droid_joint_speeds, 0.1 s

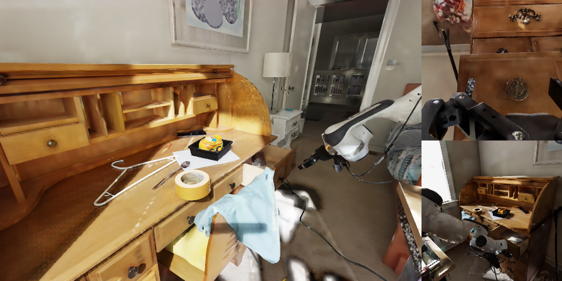R joints -93 80 41 -108 -10 193 -71, 486 -449 74, 68 -7 -73, 12 99 1, 81. Camera 358 609 585, 54 -77 -35, -82 -57 -2

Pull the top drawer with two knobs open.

[-0.21, -0.20, 0.06, -0.26, 0.00, -0.05, 0.01, 0.00]
